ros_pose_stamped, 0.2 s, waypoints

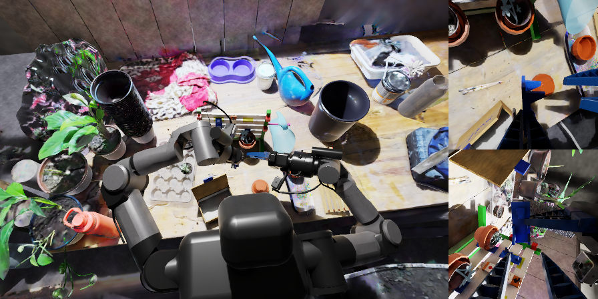R 368 -93 243, 36 88 -30, -15 37 92, 38. L 356 -26 227, 14 -35 -93, -31 -90 29, 3. Camera 19 30 1137, 39 -2 -92, -9 -100 -2
right_pose: {position: {x: 0.3680, y: -0.0933, z: 0.2431}, orientation: {x: 0.041, y: 0.804, z: 0.560, w: 0.195}}
right_gripper: {position: 0.0378}
left_pose: {position: {x: 0.3564, y: -0.0257, z: 0.2274}, orientation: {x: 0.970, y: -0.145, z: 0.098, w: 0.166}}
left_gripper: {position: 0.0035}

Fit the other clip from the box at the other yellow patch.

right_pose: {position: {x: 0.3679, y: -0.0931, z: 0.2433}, orientation: {x: 0.041, y: 0.804, z: 0.560, w: 0.195}}
right_gripper: {position: 0.0384}
left_pose: {position: {x: 0.3618, y: -0.0294, z: 0.2341}, orientation: {x: 0.972, y: -0.121, z: 0.100, w: 0.176}}
left_gripper: {position: 0.0000}
